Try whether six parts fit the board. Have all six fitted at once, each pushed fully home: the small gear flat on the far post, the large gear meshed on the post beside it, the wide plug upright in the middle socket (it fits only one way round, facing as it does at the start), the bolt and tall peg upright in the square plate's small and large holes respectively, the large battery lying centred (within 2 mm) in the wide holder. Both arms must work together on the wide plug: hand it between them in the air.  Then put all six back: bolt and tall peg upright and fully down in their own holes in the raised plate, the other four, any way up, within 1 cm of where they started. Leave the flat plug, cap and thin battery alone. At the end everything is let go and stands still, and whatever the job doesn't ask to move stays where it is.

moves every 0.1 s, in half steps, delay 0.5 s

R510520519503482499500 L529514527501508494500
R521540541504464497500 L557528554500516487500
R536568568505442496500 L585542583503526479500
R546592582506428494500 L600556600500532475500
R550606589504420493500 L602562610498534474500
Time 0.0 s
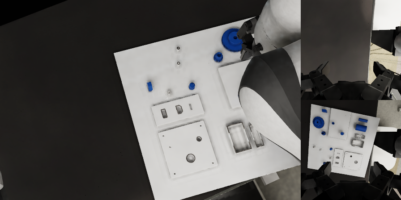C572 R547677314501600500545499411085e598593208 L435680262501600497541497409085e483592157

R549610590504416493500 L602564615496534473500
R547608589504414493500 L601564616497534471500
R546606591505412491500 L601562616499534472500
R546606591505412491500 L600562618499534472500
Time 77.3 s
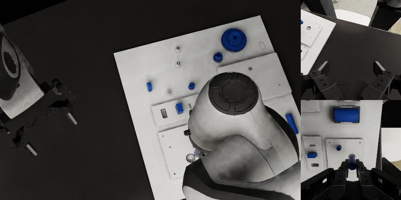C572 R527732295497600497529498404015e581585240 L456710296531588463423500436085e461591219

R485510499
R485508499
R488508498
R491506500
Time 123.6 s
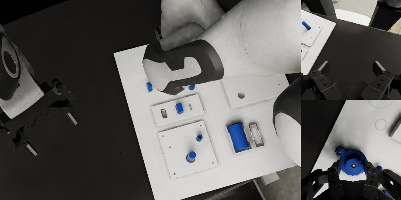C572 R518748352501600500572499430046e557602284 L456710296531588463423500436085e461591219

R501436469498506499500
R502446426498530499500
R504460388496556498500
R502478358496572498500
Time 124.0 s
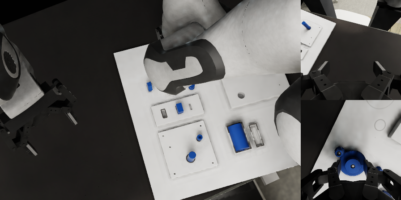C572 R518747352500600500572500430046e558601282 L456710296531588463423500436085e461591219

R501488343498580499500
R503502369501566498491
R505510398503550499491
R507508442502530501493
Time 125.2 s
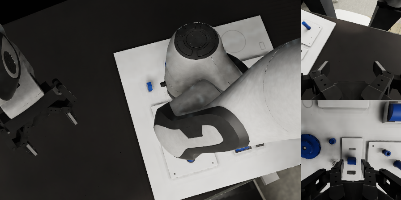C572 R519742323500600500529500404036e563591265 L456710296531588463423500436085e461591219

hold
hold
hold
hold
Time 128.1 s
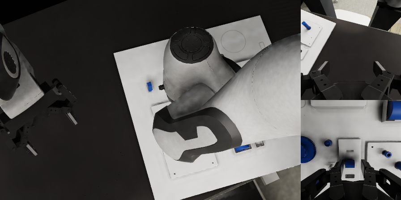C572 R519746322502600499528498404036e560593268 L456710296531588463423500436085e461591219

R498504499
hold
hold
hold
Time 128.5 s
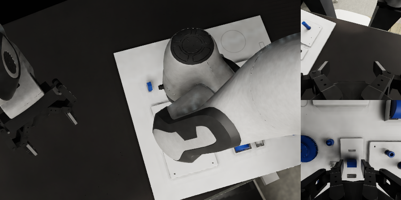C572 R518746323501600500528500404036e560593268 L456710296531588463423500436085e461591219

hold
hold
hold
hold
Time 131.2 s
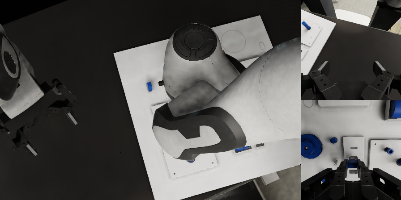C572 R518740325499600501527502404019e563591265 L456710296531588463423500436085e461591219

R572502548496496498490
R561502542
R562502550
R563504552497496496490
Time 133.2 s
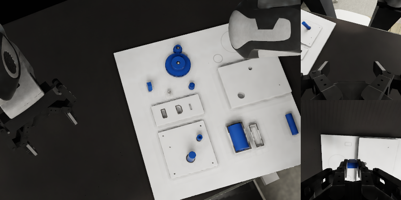C572 R566734361499600503533503405019e574593275 L456710296531588463423500436085e461591219

R506540519
R505538516
R505538516
R505538516
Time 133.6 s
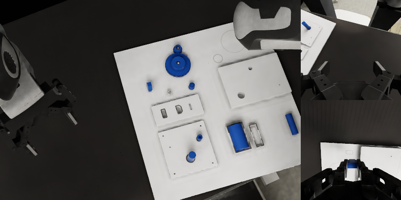C572 R569739362499600501533501406019e573595279 L456710296531588463423500436085e461591219

R503538515
R503532515
R503526515
R501522514
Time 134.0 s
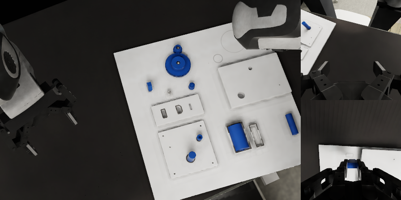C572 R569742363499600501533501406019e573597282 L456710296531588463423500436085e461591219

R501518514
R502516513
R501512510
R500506504
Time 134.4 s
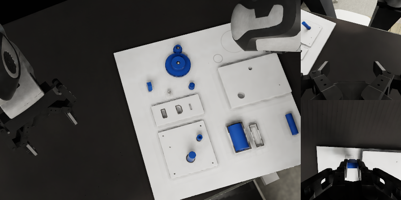C572 R570745363500600500533501406019e572598284 L456710296531588463423500436085e461591219

hold
hold
hold
hold
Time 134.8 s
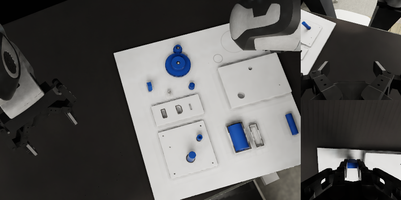C572 R570747365500600501533500406019e572600286 L456710296531588463423500436085e461591219

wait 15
R501500498500500500515
R500500500500500500515
R500488500500500500515
R499474502500500500508
R484454500500496500533
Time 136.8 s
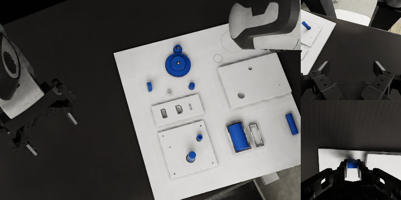C572 R570747365500600501533501406019e571600287 L456710296531588463423500436085e461591219

R471434495500494500532
R444442485500486500529
R424454477499480497521
R414472469497476496513
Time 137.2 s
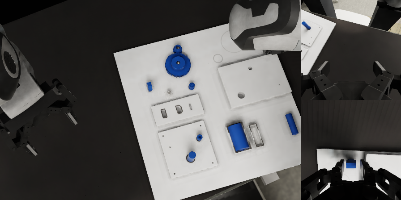C572 R570747365500600500533500406034e571600286 L456710296531588463423500436085e461591219

R433484473498482495500
R435488474498482495500
R435490478498480495500
R426488478500476496500
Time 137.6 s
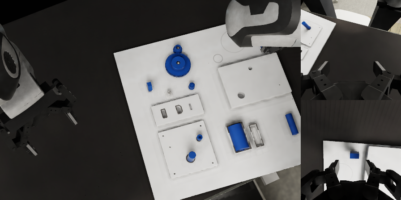C572 R565742365499600501536502407057e571598283 L456710296531588463423500436085e461591219

R441486484500482496500
R436486483500480496500
R432486483500480496500
R424486481500476496500
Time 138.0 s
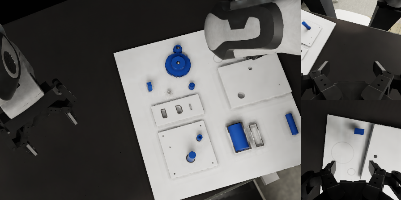C572 R551741360499600501547501412066e568596280 L456710296531588463423500436085e461591219

R439486487500482496500
R433486489500480496500
R431486492500480496500
R428486495500478496500
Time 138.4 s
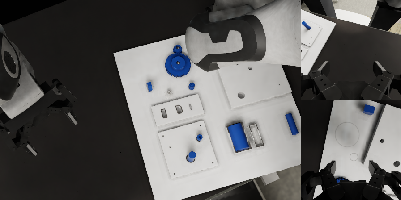C572 R541741357499600500555501417066e566596279 L456710296531588463423500436085e461591219

R439488499500482496500
R453502502500486496500
R468516508501490494500
R476524510499494493500
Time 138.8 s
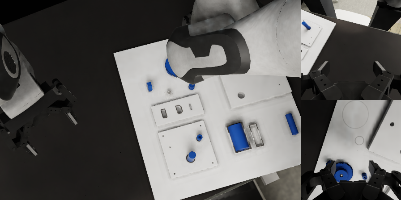C572 R530741353498600500564501423066e563596277 L456710296531588463423500436085e461591219

R482524515501496494500
R487524520501498494500
R490524522
R493522526
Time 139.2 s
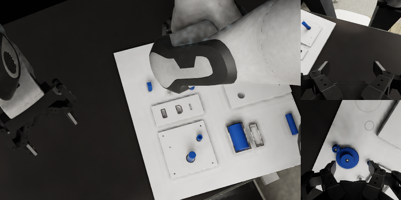C572 R520740349497600500571502429066e561597277 L456710296531588463423500436085e461591219

R493524526
R491524525
R491524525
R491520525
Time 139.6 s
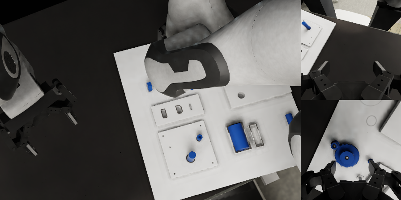C572 R519743348499600499572500430066e559598278 L456710296531588463423500436085e461591219

R491514525
R491508525
R491504525
R492502523
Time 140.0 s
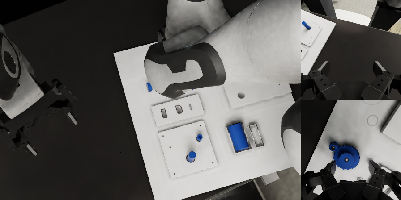C572 R519746348499600499572500430066e558599280 L456710296531588463423500436085e461591219

R494504519
R495504513
R499504506
hold
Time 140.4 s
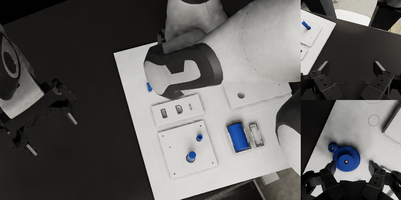C572 R519747349499600499572500430066e557600281 L456710296531588463423500436085e461591219

hold
hold
R503498499
hold
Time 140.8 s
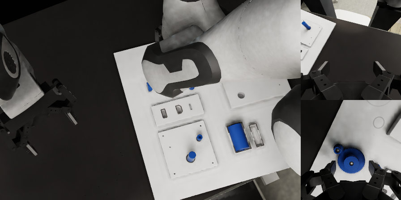C572 R517748351500600500572500430066e556601282 L456710296531588463423500436085e461591219

hold
hold
hold
hold
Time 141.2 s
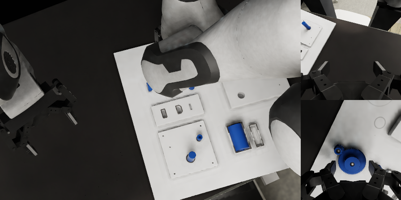C572 R517748351501600500572500430066e556602282 L456710296531588463423500436085e461591219

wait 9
R501498498500500500460
R501498498500500500460
R501498498500500500460
R501498498500500500460
R501498498500500500460
R501498498500500500463
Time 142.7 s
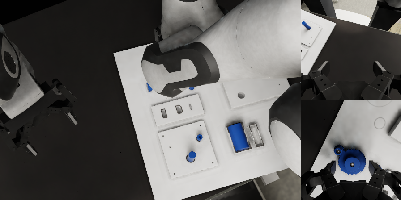C572 R518748351501600500572500430064e556602282 L456710296531588463423500436085e461591219

R501498498500500500469
R501498498500500500469
R500498500500500500469
hold
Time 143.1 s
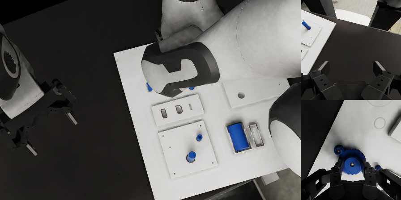C572 R518748351501600500572500430034e556602282 L456710296531588463423500436085e461591219

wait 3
R500494500
R500488500
R500480500
R501476498
R501474498
R501472498
R506462501
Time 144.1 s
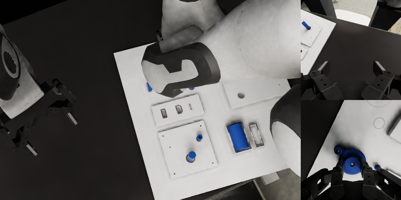C572 R518747351500600501572500430031e556601281 L456710296531588463423500436085e461591219

R510452503
R538456514
R563464523
R580476528
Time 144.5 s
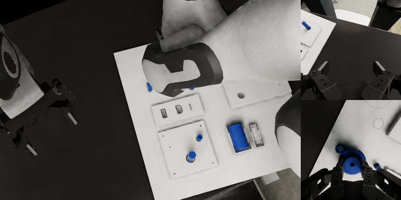C572 R517745351500600501572501430031e557600280 L456710296531588463423500436085e461591219

R592488532
R595494536496496500490
R595498536496496500490
R571500525496496500490
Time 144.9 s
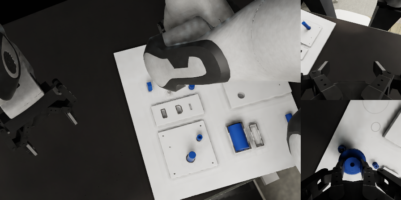C572 R520739354500600502571502430031e560597278 L456710296531588463423500436085e461591219

R566500525495498502490
R567502527495496502490
R571502532495496502490
R556502526495498502490
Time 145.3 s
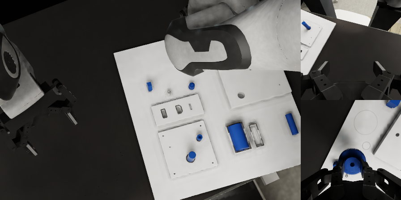C572 R532737359501600503571502430031e564596278 L456710296531588463423500436085e461591219

R542518523495498502490
R525530521494498503490
R517540519494498503490
R510538519494498503490
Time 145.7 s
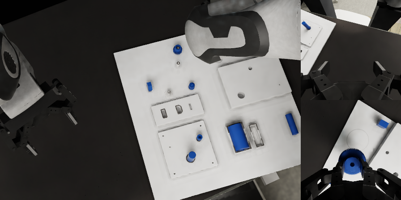C572 R543737363501600503571501430031e567596279 L456710296531588463423500436085e461591219

R504540523
R498538524
R496538523
R495538522
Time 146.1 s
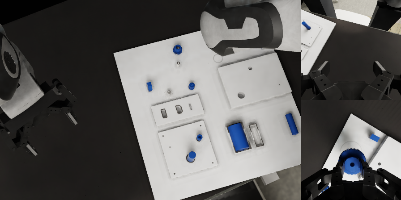C572 R551738365502600502572500430031e569597280 L456710296531588463423500436085e461591219

R495536522
R495536522
R493536521
R491530520
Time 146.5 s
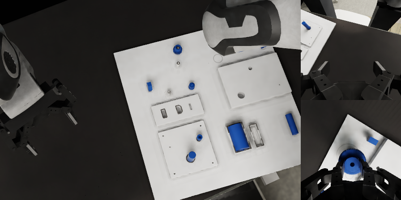C572 R553742365503600501572499431031e568598283 L456710296531588463423500436085e461591219

R491526520
R491520520
R491516520
R491516520
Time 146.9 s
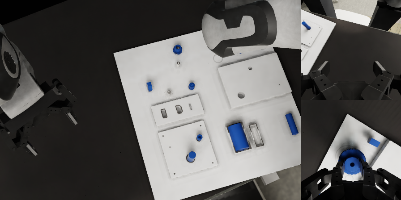C572 R554745365503600501572498431031e567600285 L456710296531588463423500436085e461591219

R491516520
R493514517
R496512511
R496508507
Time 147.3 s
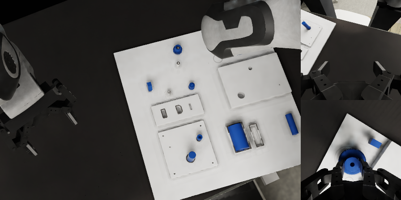C572 R554746365503600501572498431031e567601286 L456710296531588463423500436085e461591219

R496502503
hold
R500500496
R500500496
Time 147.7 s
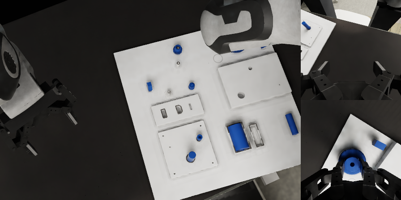C572 R553748368501600500572500431031e567602288 L456710296531588463423500436085e461591219

R500500496
R500500496
R500500496
R500500496
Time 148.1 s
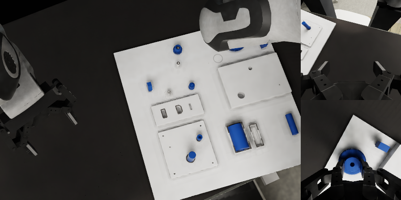C572 R552748368500600500572500431031e567603289 L456710296531588463423500436085e461591219

R500500496
R500500496
R500500496
R500500496
R500500496
R500500496
R500500496
R500500496
R500500496
R501500498
R500500500
R500500500500502500515
R500500500500502500515
R500500500500502500515
R499498502500500500509
R499496506
R498494508
R498494508
R498494508
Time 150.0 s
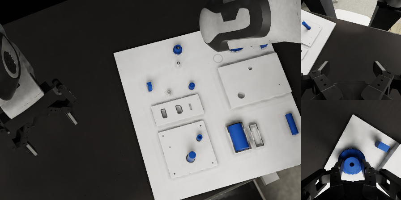C572 R553749368500600500572499431045e567603289 L456710296531588463423500436085e461591219

R498494508
R499496506
R500496504
hold
R500488500
R501476498
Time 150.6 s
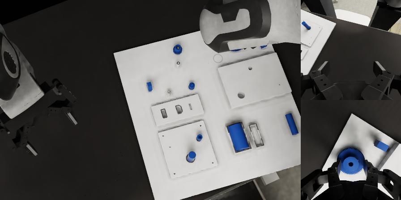C572 R553748368500600500572500431046e567603289 L456710296531588463423500436085e461591219

R483456493500504500505
R468440487498506499505
R443448480498512499500
R425462475498518499500
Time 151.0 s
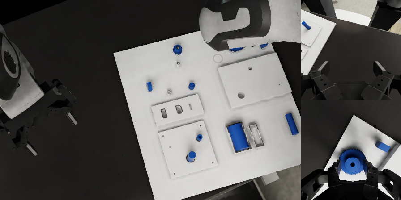C572 R552748369500600500572500431046e567602289 L456710296531588463423500436085e461591219

R415482472499522497500
R436494476497518496500
R437500477497520496500
R437500482497522496500
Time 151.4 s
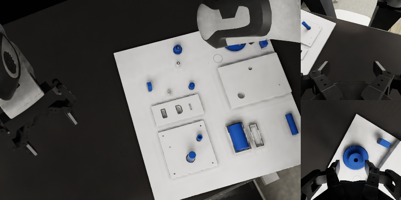C572 R548742369499600501570501429051e566601286 L456710296531588463423500436085e461591219

R432500486499522497500
R440502488499518497500
R448512490497516496500
R458520493497514496500
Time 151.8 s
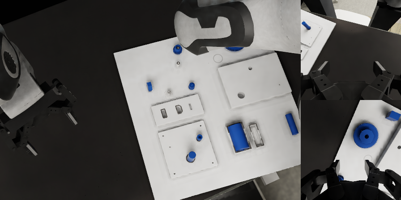C572 R535740365499600501565502424051e563599283 L456710296531588463423500436085e461591219

R465526497497512496500
R473526499497510496500
R483530502497508496500
R493530505
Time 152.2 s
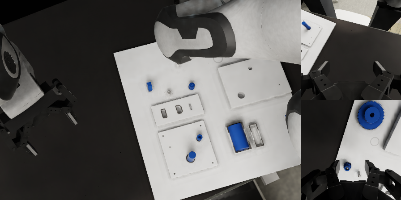C572 R523739362498600501556502417051e559600281 L456710296531588463423500436085e461591219

R499532506
R501526507
R501524507
R500526509
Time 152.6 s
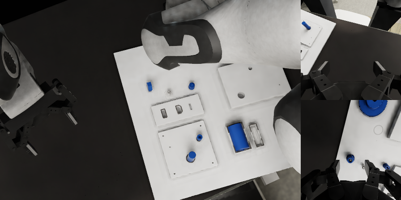C572 R518741361499600501553501415051e557601282 L456710296531588463423500436085e461591219

R500528509
R500526509
R498522508
R498516508
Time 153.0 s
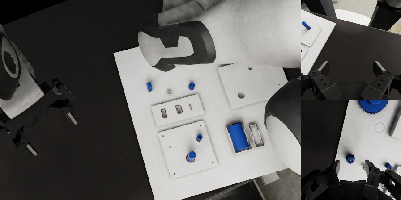C572 R518744360500600500552500415051e555603283 L456710296531588463423500436085e461591219

R498512508
R498510508
R498510508
R498510508
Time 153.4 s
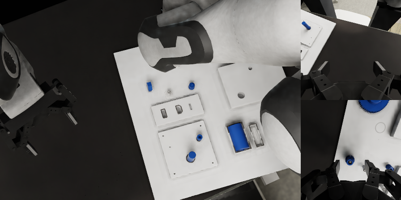C572 R518746360500600499552499415051e555603284 L456710296531588463423500436085e461591219

R499510506
R498506504
hold
hold
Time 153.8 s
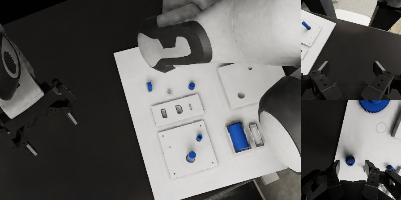C572 R518746361500600500552499414051e554604285 L456710296531588463423500436085e461591219

hold
hold
hold
hold
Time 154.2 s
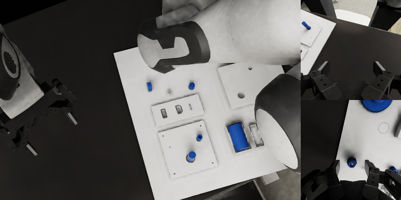C572 R518748361500600500551500414051e554605285 L456710296531588463423500436085e461591219

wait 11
R501498498500498500460
R501498498500498500460
R501498498500498500460
R503498499500498500461
R503498499500498500469
R503498499500498500478
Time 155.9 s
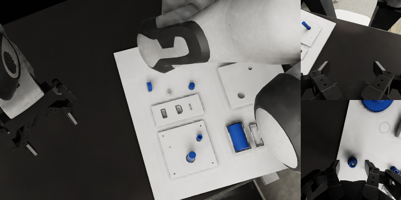C572 R518748362500600500551500414050e554605286 L456710296531588463423500436085e461591219

R503498499500498500486
R503498499500498500486
R503498499500500500486
hold
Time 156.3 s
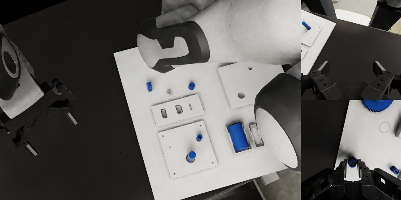C572 R518747361500600500551500414014e554605286 L456710296531588463423500436085e461591219

hold
hold
hold
R501494498
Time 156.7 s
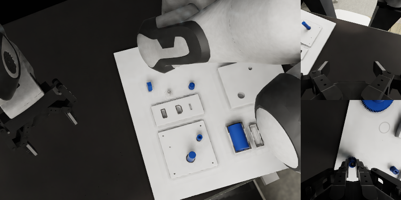C572 R518747361500600500551500414014e554605285 L456710296531588463423500436085e461591219

R501488498
R501482498
R501478498
R501474498
R503474499
R505464498
R511456497
R542460489499508497490
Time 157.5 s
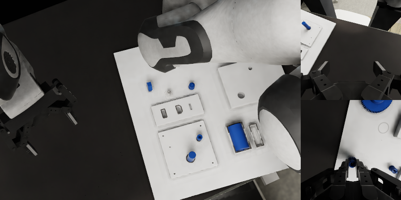C572 R518746361500600500551501414014e555604284 L456710296531588463423500436085e461591219

R571468482499518497490
R584478475497524496490
R593490471497530496490
R591496470497534496490
